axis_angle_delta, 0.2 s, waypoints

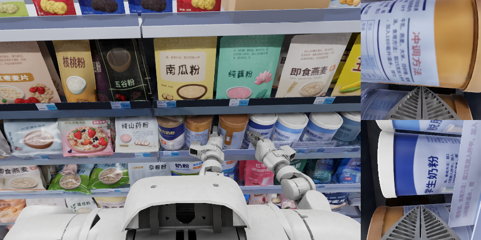R 588 -314 108, 96 20 -18, -17 -4 -98, 0. L 618 -156 115, 96 -20 -17, 17 -3 99, 0. Camera -104 2 795, 76 1 -65, -1 -100 -2

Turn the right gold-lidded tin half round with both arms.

right position: 3.7 0.0 0.4; rotation: 0.42 -0.82 -0.39 0.3
left position: -2.1 0.1 -0.2; rotation: -0.19 0.78 0.60 0.3
